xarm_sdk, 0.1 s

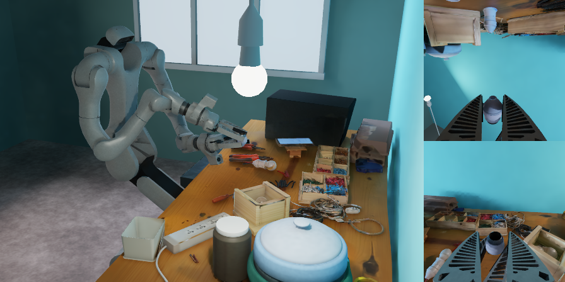R 528 18 234, 91 17 -38, 18 -98 -1, 60. L 534 14 203, 90 -35 25, 36 93 1, 41. Camera 1074 -1590 828, -36 87 -34, 92 39 0
right.set_servo_cartesian([528.4, 17.6, 234.4, -179.1, -67.6, 9.5])
right.set_gripper_position(427)
left.set_servo_cartesian([533.7, 14.0, 202.7, 1.8, 75.3, -19.1])
left.set_gripper_position(288)

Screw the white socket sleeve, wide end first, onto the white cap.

right.set_servo_cartesian([528.3, 14.8, 232.9, -179.7, -68.1, 20.5])
right.set_gripper_position(440)
left.set_servo_cartesian([534.3, 15.3, 202.0, 1.7, 75.2, -26.3])
left.set_gripper_position(182)
